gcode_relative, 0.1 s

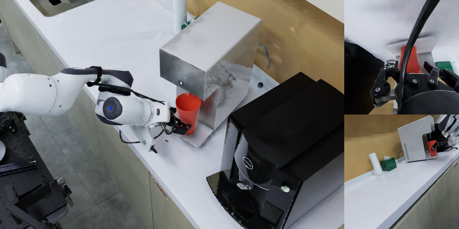R 635 -392 85, 76 -2 -64, 4 100 1, 84. Camera 79 -1126 1193, 37 53 -76, 82 -57 0

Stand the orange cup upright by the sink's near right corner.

G91 G1 X0.0 Y0.0 Z0.0 A0.0 B0.0 C0.0 S83.8
